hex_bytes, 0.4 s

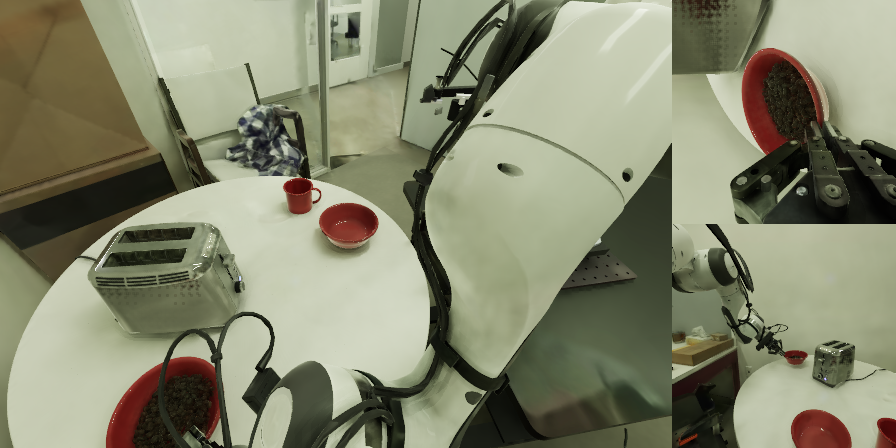R -189 507 97, -61 68 41, 56 73 -39, 6. Camera 584, 0 66 75, 100 0 0

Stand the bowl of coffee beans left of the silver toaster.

8117FC74E8088067F8A3A
